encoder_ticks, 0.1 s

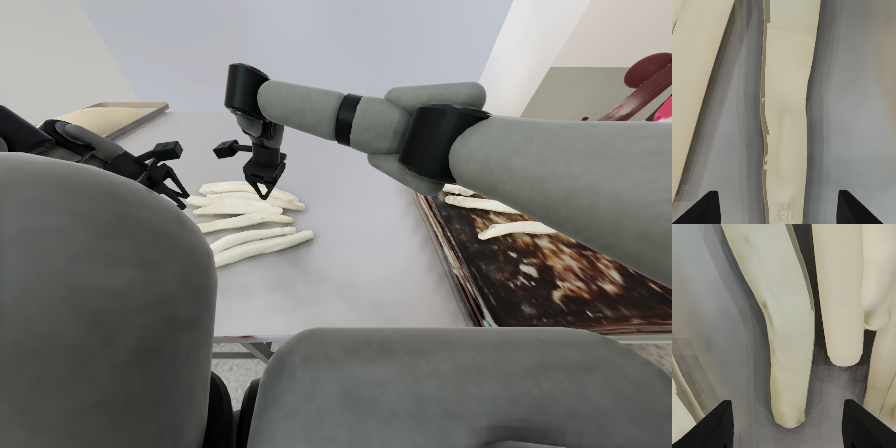R joints -77 -21 -56 -62 12 75 -59, 486 239 111, 4 24 -97, 99 -13 0, 39. L joints -59 87 -54 -83 32 -4 -78, 449 438 111, 15 -45 -88, -95 -31 0, 42. Torso joints 577. Base. Camera 66 61 422, 70 0 -72, 0 -100 0
1173,1808,1407,1346,2184,2901,1376,39,1380,3041,1432,1106,2415,2000,1164,42,577,0,0,2048

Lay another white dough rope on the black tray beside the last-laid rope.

1223,1807,1398,1341,2182,2898,1423,40,1400,3031,1416,1101,2412,1995,1204,43,577,0,0,2048
